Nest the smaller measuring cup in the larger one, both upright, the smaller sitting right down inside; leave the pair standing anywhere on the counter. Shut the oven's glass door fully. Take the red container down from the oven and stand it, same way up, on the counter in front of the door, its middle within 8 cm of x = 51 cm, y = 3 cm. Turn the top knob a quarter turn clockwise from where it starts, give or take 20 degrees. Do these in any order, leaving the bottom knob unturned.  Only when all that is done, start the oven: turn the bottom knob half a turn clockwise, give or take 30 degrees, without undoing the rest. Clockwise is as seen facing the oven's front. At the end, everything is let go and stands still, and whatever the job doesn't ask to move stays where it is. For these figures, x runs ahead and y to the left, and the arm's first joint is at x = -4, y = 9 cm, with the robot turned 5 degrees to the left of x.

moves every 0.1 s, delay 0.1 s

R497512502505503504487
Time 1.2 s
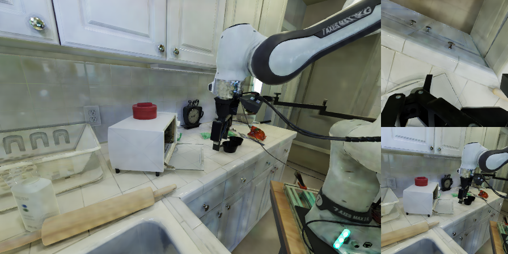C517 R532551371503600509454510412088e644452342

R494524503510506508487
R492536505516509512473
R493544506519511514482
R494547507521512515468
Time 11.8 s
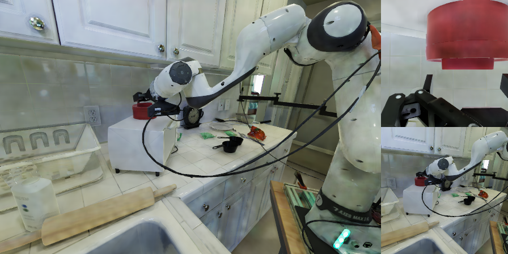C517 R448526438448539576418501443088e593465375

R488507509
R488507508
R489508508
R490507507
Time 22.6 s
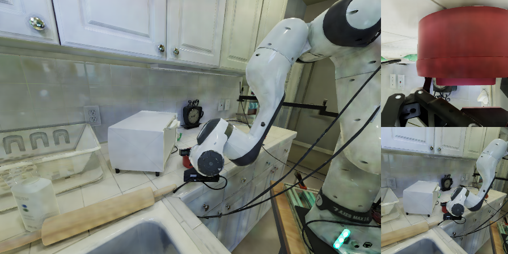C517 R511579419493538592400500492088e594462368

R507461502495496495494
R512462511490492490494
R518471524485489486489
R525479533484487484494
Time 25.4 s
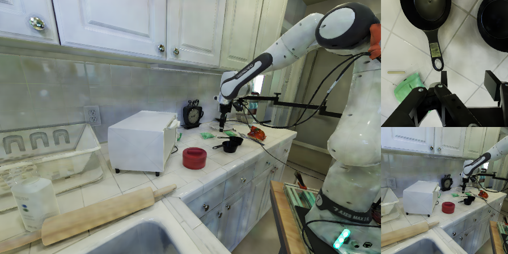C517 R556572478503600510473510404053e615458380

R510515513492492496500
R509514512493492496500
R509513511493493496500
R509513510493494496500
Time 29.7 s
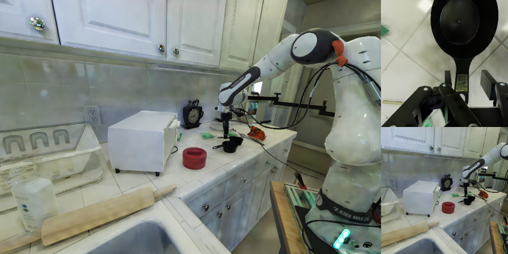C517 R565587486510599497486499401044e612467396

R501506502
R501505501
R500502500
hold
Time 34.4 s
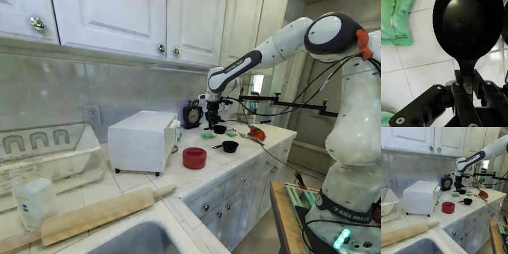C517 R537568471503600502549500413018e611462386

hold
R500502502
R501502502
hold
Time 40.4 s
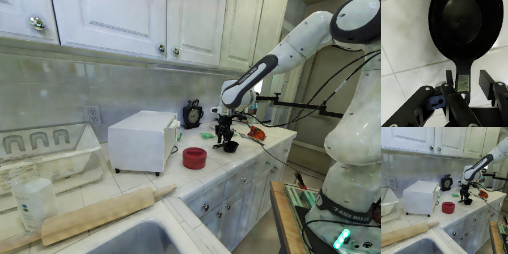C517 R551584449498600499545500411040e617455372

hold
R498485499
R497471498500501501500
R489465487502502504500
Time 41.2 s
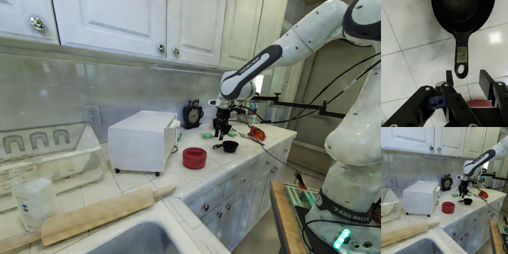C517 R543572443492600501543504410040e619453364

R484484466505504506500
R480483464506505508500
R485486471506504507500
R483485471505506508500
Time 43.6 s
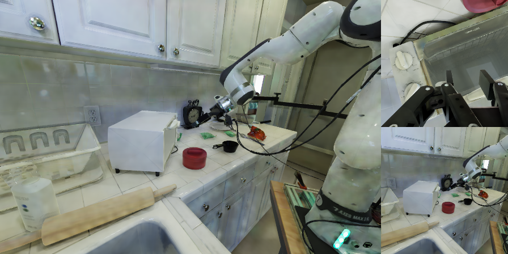C517 R506556443417555491484461410040e616454369

R489511540486513517500
R489512539486513517500
R489512539485513517500
R493512530490509511500
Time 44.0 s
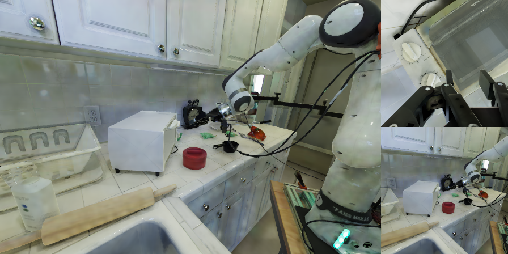C517 R502556452407537495482442420040e613458378

R494513528491509510500
R494511526492509509500
R495510524492509509500
R498511519495506506500
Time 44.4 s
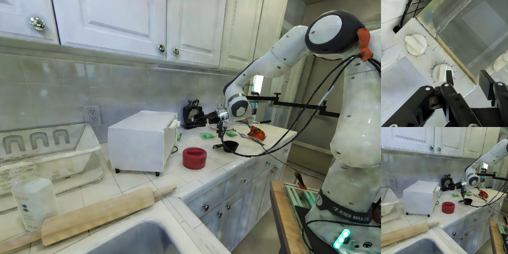C517 R500557458403526499483432429040e611461384

R499512517496506505500
R500511516496505505500
R499511515496505505500
R500511515496505504500
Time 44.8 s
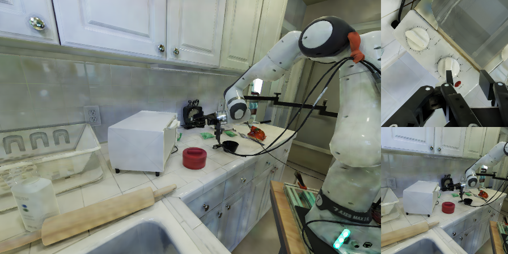C517 R499557462402519502484427434040e609463388

R500512515496506504500
R499512515495506504500
R500512512497504503500
R501512509498503501500
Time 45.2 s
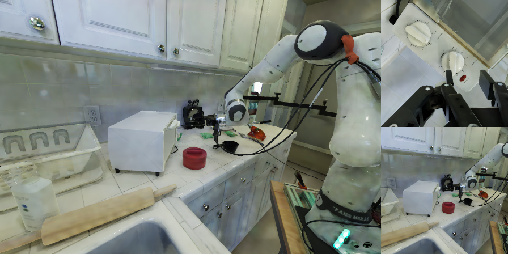C517 R498557465401514505486423438040e609465390

R502511507
R503510505
R503509504
R503509503
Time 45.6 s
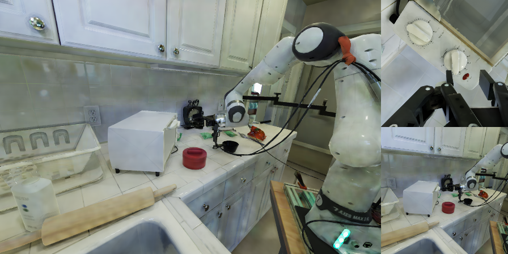C517 R497558465401513506486423438040e608465391

R503509503
R502508502
R501505501
R500503500
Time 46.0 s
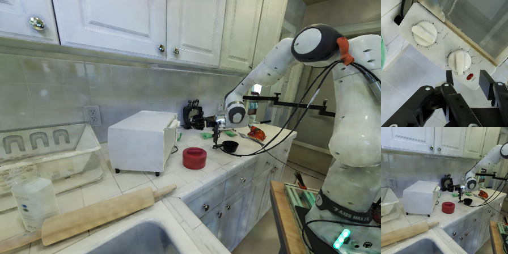C517 R498560466401513507485422439040e608466392

hold
hold
hold
hold
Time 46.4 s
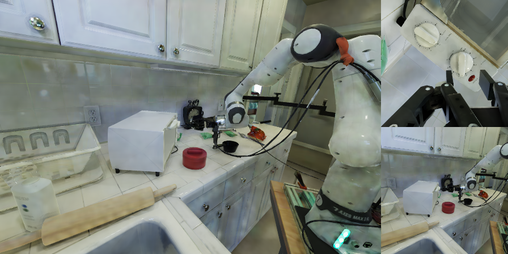C517 R498560466401514507485423439040e608466392

hold
R491499501
R484500501499499500500
R479501501
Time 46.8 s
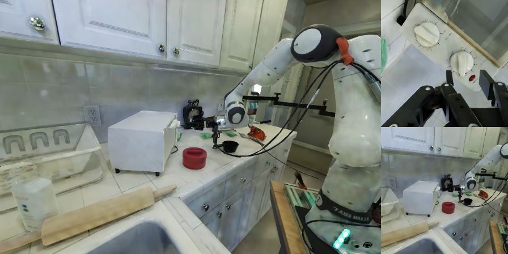C517 R497560466401514507484423438040e608466393

R482503501
R483505501
R484506501
R485505501
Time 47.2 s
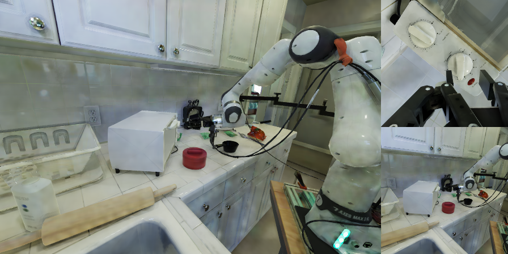C517 R493560466401514507485423438040e606467393

R485505501
R486505501
R486505501
R487505501
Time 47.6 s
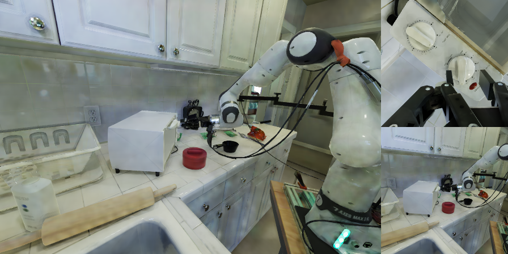C517 R489560467401514507485423438040e605469394

R490504501
R492504501
R495503500
R496503500
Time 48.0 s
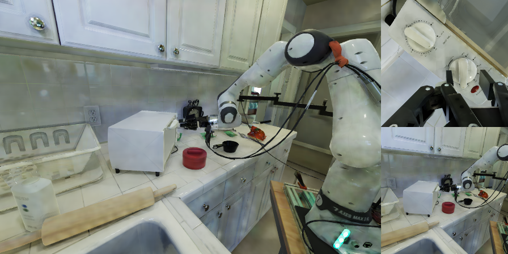C517 R488560467401514507485423438040e604469395

R496503499
R496503499
R497503499
R498502500
hold
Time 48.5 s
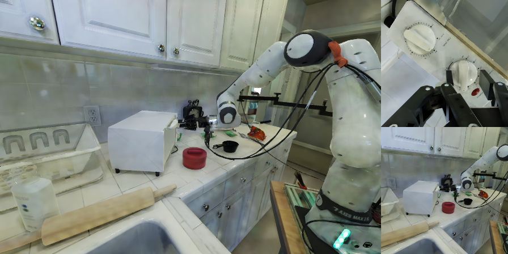C517 R486561466401514506485423438040e603470395

R501500502
R501500502
R501499501
hold
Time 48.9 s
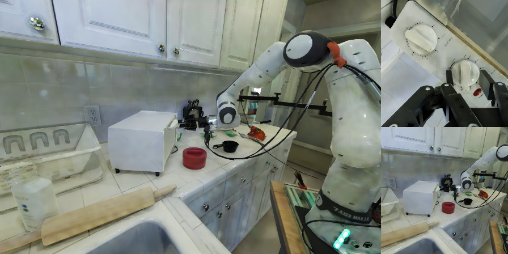C517 R487561467401514507485422439040e603470395

hold
hold
hold
R501500499499499500460
R501500499499499500460
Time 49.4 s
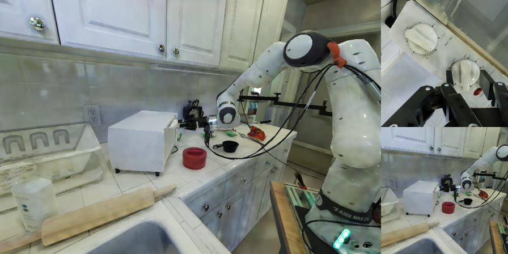C517 R487561467401514506485422439037e603470395

R501500499500499500463
R500500498500499500472
R500500498500499500481
R500500498500499500489
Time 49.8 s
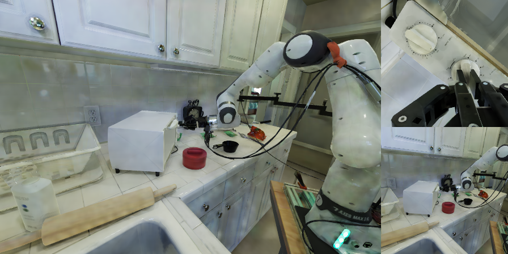C517 R487561467401514507485422440012e603470395

R500500498500499500488
R500500498500499500488
hold
hold
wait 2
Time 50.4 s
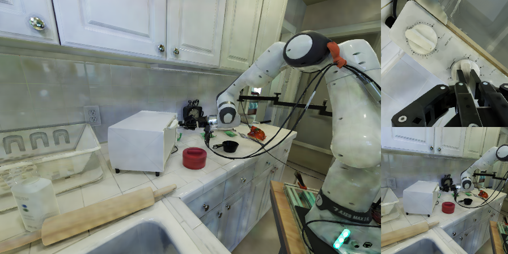C517 R487561467401514506485422440012e603470395

R500500498482502501490
R500500498465505503490
R500500498451507504490
R500500498445508504490
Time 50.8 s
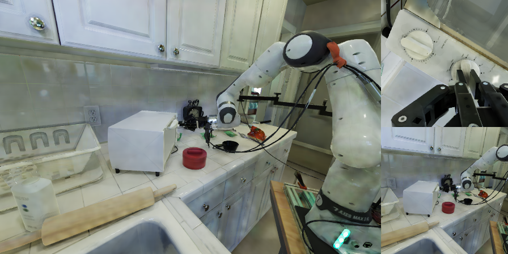C517 R487561467401514506485409462012e603470396

R500500498441508504490
R500499498440509504490
R500499498440509504490
R500499498440509503490
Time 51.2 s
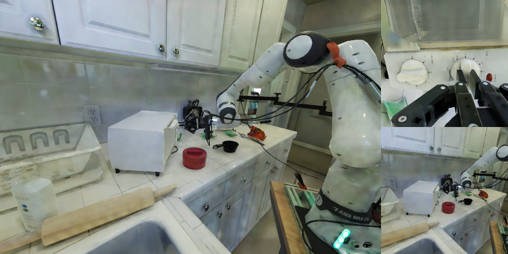C517 R487561467401514505488403522012e604470396

R500499498439509503490
R500499498439510503490
R499498498457507502490
R499498498475505501490
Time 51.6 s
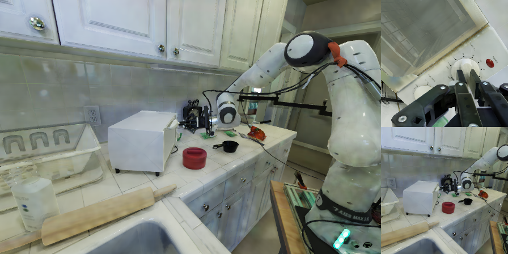C517 R487562467401514504494431572012e605470397

R499498498488503501525
R499498499494502500525
R499498499496502500524
R501499500498502500516
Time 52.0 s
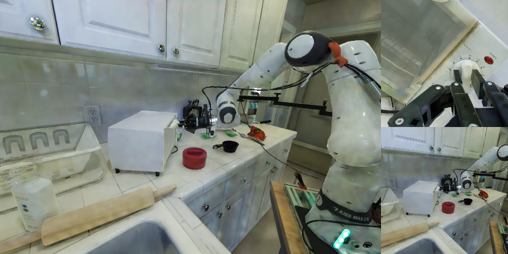C517 R486561466401514504495438578029e605470397

R502499502499502500507
R503499503
R503500502
hold
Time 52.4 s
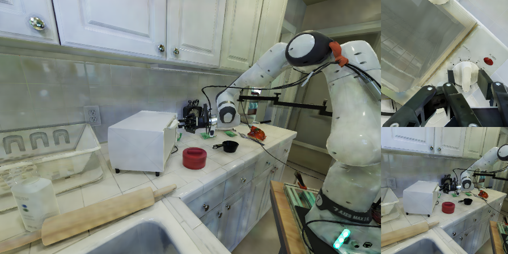C517 R487561467401514505495439579036e606470397

hold
hold
hold
hold
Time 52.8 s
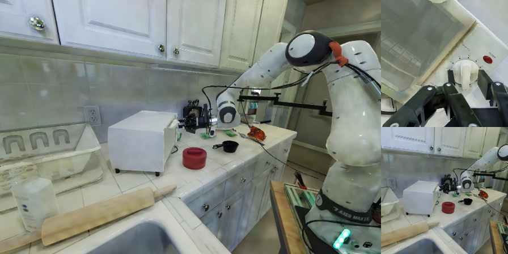C517 R487561467401514505496439579036e606470397

R508499499
R514499499
R515498499
R517497498
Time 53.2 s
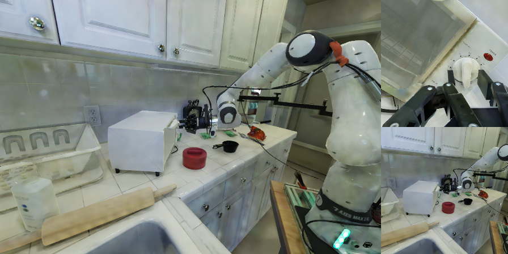C517 R489562467401514506496440580036e607470397

R516495497
R515495495
R514495495
R513495495
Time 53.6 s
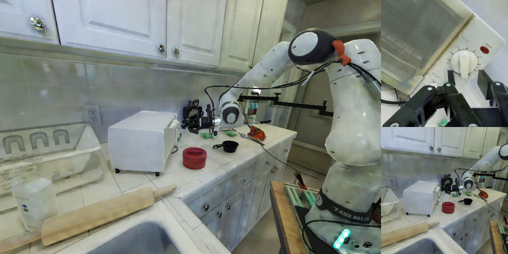C517 R492562467401515507497440580036e608469396

R513495495502498501500
R513495495502497501500
R510495495491499502500
R507495495479500503500
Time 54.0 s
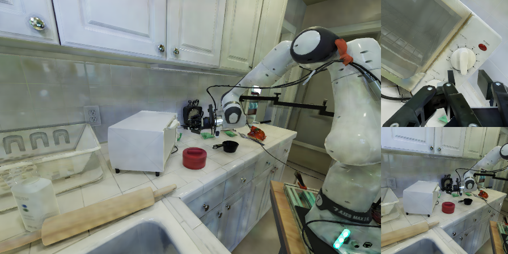C517 R495562467401515508498441581036e609468395

R505496496469502503500
R503495496464502504500
R502495495474501503500
R502495495484499502500
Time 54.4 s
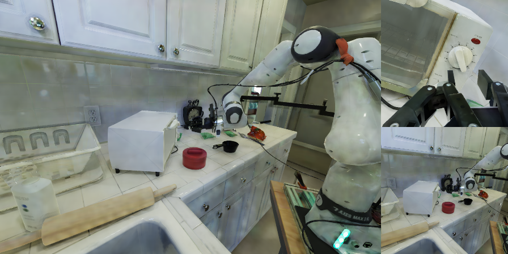C517 R496562467401514508504469595036e610467395

R501496494493498501500
R501496495496497501500
R501496495498497501500
R502496495499497501500
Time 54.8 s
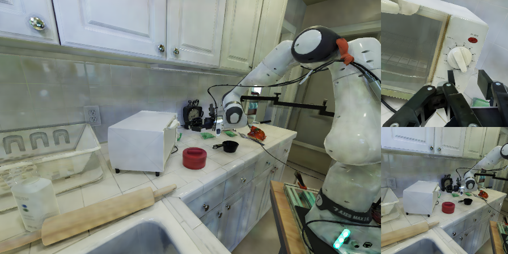C517 R496562467401514508504474597036e610467395

R502496496
R501497497
R501498498
hold
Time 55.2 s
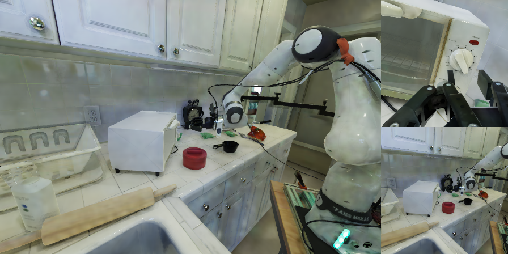C517 R496561466401514506502475597036e610467395

hold
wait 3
R498514501496499496500
R496527502492497492500
R493539504489496489500
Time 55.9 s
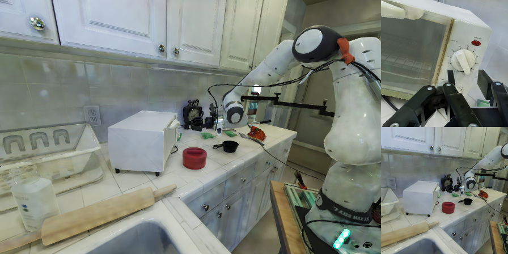C517 R497562465401516503500478597036e610467396

R490545508489496489500
R486544512490497490500
R484540513492498492500
R480532513495499494500
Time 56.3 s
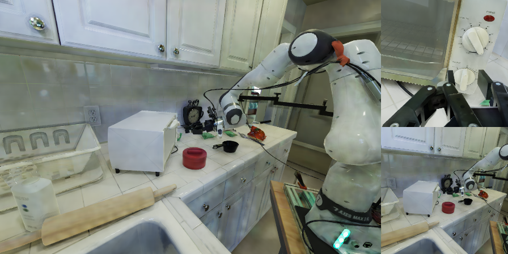C517 R496572464403525496493488599036e609470398

R479525512498500496500
R478520511499501497500
R480518510500501497500
R481516510
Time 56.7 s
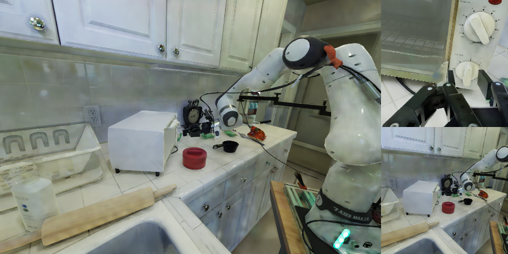C517 R493575464404527495492491599036e606473401

R482516510
R482515510
R483515510499501498500
R485514510
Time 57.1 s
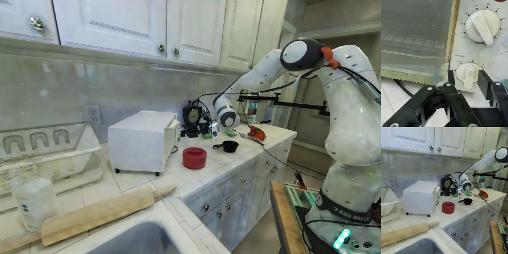C517 R490577464404527495492491599036e605474402

R488513510
R490513510
R491512509
R492512509
